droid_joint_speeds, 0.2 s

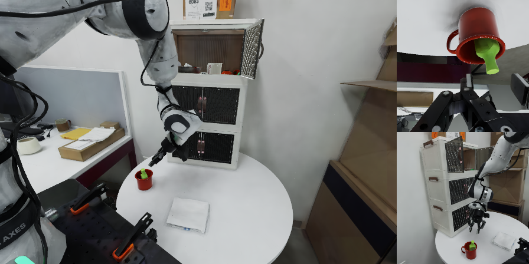R joints -3 52 8 -106 39 129 -148, 492 171 164, -33 59 -74, -88 -47 2, 52. Camera 15 -368 625, 80 46 -39, 50 -86 2

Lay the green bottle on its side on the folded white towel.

[-0.07, 0.02, 0.07, 0.00, -0.06, 0.03, 0.05, 0.40]
